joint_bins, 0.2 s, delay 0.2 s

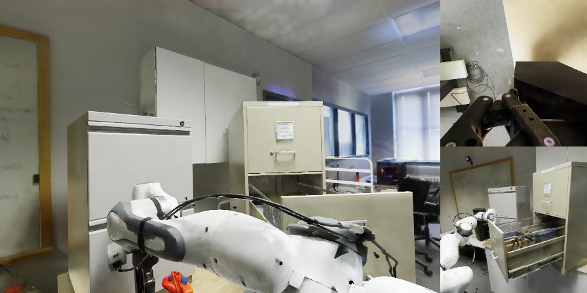R joints 54 61 -65 -53 53 89 105, 688 331 117, -1 3 -100, 99 -13 -1, 53. Camera 43 514 555, 81 -58 2, -58 -81 -3

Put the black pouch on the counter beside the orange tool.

128 130 129 128 129 130 127 38
